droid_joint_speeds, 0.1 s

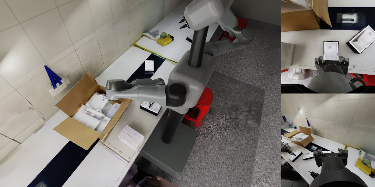R joints 25 -37 -37 92 55 -32 -78, 305 -571 503, 72 38 -58, 49 -87 2, 89. L joints 158 70 -84 -127 -152 -30 -69, 214 33 78, 17 1 -99, 6 -100 0, 89. Camera -89 692 1163, 33 -51 -79, -84 -54 0

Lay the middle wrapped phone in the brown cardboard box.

[0.00, 0.00, 0.00, 0.00, 0.00, 0.00, 0.00, 0.00, 0.00, 0.00, 0.00, 0.00, 0.00, 0.00, 0.00, 0.01]
